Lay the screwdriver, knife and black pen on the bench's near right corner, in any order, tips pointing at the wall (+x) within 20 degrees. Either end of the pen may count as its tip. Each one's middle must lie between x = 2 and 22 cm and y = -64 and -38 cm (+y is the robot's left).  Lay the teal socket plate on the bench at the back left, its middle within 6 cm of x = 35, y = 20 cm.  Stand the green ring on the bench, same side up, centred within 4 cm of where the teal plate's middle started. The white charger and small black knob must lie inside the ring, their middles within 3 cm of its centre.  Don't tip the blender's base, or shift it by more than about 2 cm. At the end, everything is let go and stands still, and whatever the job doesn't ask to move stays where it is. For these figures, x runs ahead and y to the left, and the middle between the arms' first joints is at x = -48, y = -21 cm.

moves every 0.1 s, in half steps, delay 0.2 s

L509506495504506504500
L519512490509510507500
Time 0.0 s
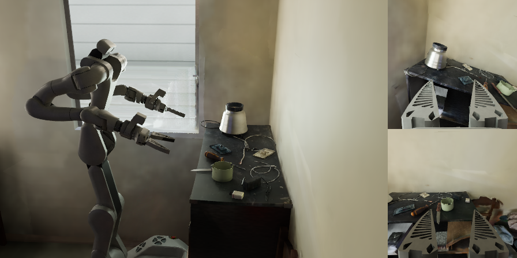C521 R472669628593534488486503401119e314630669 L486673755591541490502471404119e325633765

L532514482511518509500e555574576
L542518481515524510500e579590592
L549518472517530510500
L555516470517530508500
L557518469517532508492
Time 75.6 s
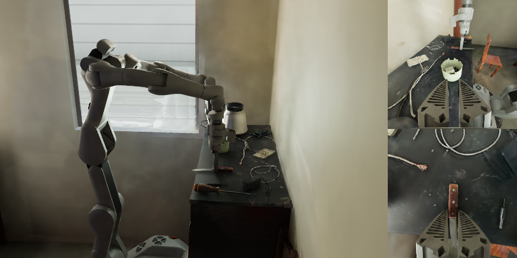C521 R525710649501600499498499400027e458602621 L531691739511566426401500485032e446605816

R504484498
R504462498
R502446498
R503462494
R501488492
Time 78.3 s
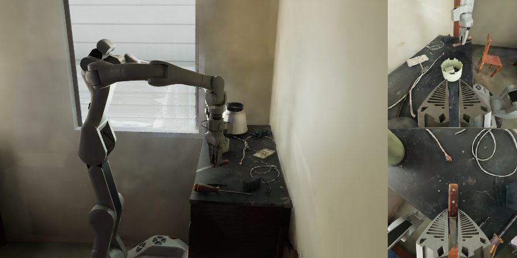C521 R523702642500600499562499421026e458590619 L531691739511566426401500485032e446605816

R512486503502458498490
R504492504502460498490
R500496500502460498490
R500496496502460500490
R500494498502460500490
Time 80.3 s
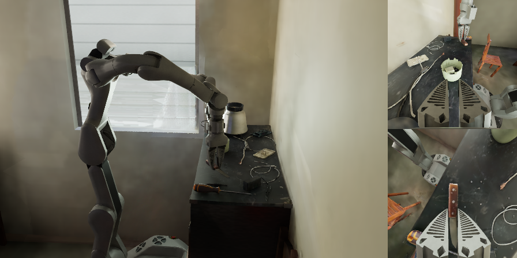C521 R524700633501600500589499546026e450581605 L531691739511566426401500485032e446605816

R493508491502462502490
R493508491500462502490
R493508493500460500490
R493510495502460500490e502526498
R491512495502460502490e504530502
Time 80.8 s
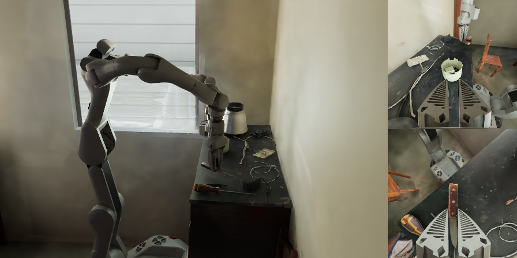C521 R523700630501600500568499573026e450584605 L531691739511566426401500485032e446605816

R492512497502460504490
R494512499500460502490
R494512505502460502490
R495512507502460502490
R493512507502462502490
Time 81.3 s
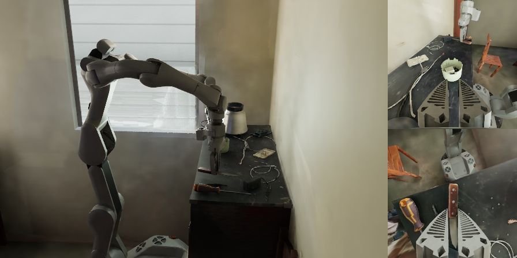C521 R523703627501600500536500593026e452589607 L531691739511566426401500485032e446605816

R493512509502464502490
R493512509500476502490
R493514509500488502490
R495514507502492502490
R495508507502494502490
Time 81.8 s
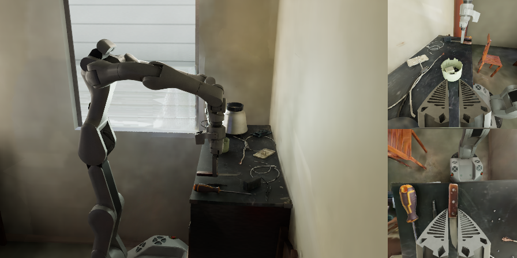C521 R523706627500600500515500599027e454592610 L531691739511566426401500485032e446605816

R495508507
R497510506
R496510504
R498504504500498500515
R498502504500500500515
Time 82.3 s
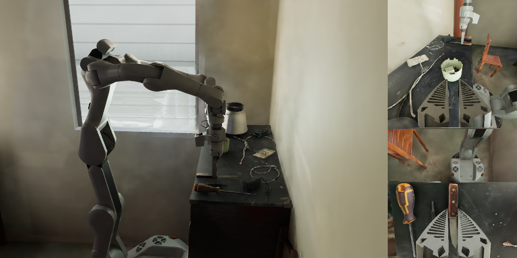C521 R522708627500600501513499599027e454594611 L531691739511566426401500485032e446605816

R500500504500500500513
hold
hold
hold
hold
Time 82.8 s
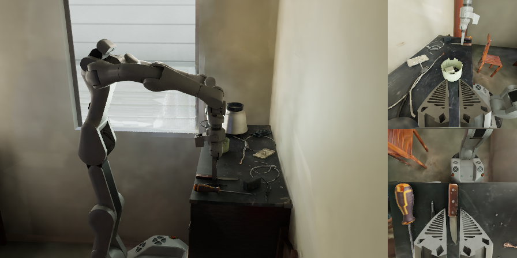C521 R522708627500600501513499599040e454593611 L531691739511566426401500485032e446605816

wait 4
R496488502
R496474500
R494458501
R488450499
R479444496
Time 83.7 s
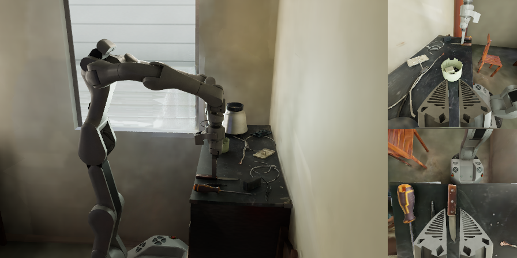C521 R521704628500600501513499599040e453590609 L531691739511566426401500485032e446605816

R479440496
R479444496
R479450496
R489470495
R499488494
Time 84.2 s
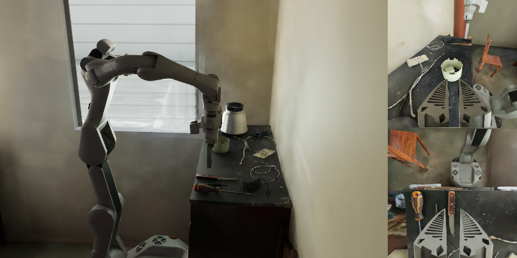C521 R514691629499600501512499599040e449580604 L531691739511566426401500485032e446605816

R501500494
R502502496
R502502496
R502500496
R502500496
hold
